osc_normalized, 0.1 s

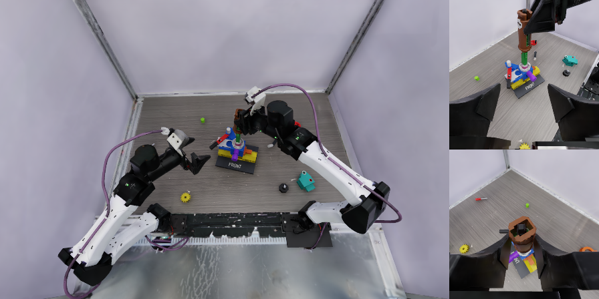R 317 -32 327, 70 66 -27, 69 -72 0, 40. L 199 117 318, 65 -75 -13, -76 -65 0, 89. Camera -164 11 956, 49 2 -87, -1 -100 -3

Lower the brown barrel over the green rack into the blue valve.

[0.001, -0.001, -0.022, 0.000, 0.000, 0.000, 1.00, 0.000, 0.000, 0.000, 0.000, 0.000, 0.000, -1.00]
